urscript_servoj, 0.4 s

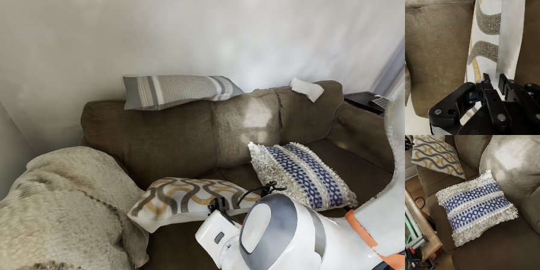R joints 74 40 -4 -112 -72 124 60, 360 483 466, 77 -23 -59, -54 24 -81, 19. Camera 148 672 937, 69 -45 -57, -51 -86 6
servoj([1.2852, 0.6950, -0.0773, -1.9552, -1.2616, 2.1701, 1.0415])
rq_move(201)

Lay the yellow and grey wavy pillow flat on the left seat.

servoj([1.2769, 0.7207, -0.0675, -1.9459, -1.2642, 2.1663, 1.0621])
rq_move(255)
